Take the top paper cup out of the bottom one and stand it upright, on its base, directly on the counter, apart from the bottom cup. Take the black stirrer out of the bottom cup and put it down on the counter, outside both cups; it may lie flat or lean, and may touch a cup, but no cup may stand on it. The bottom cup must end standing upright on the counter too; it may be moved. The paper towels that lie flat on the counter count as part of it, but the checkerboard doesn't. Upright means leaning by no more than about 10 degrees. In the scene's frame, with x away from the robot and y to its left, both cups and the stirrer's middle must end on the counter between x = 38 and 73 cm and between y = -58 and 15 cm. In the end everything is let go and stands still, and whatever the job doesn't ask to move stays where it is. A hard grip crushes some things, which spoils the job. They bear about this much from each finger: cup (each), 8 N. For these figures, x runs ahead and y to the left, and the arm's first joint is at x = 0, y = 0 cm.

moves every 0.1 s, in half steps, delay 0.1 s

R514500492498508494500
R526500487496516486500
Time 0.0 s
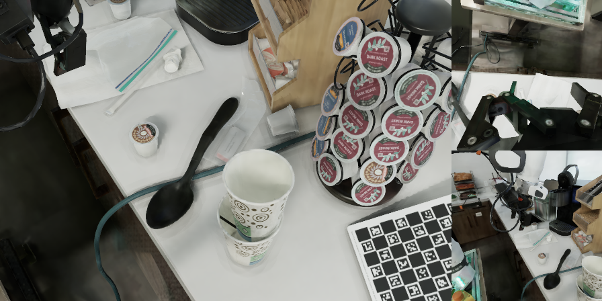C556 R434623377466594510439470574088e347529334

R545502475495528476500
R555502464493536470500
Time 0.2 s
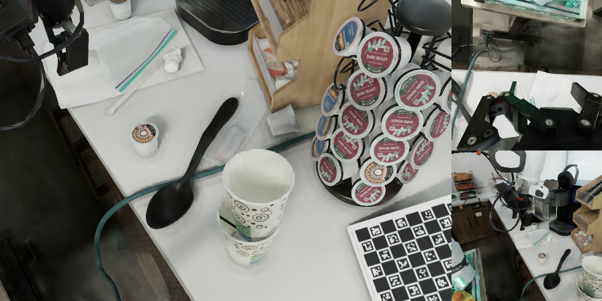C556 R437623377469595511441472576088e347529334

R555502458491540466500
R551502458491542464500
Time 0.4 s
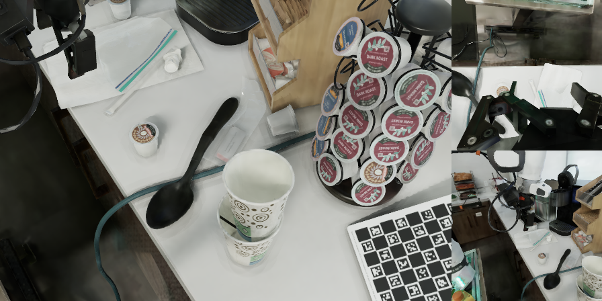C556 R442623375477597512446477581088e346529334

R549504458489542464500
R547504459489542464500
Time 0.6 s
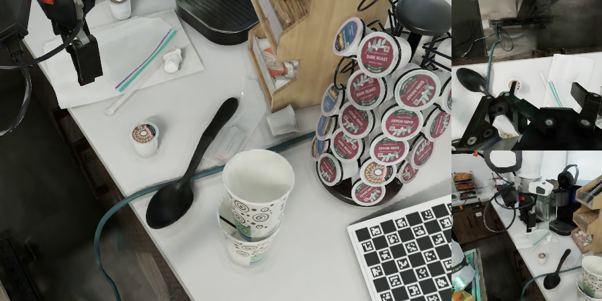C556 R447623372486598512453483587088e344529333

R547504459489542464500
R547504459491542464500
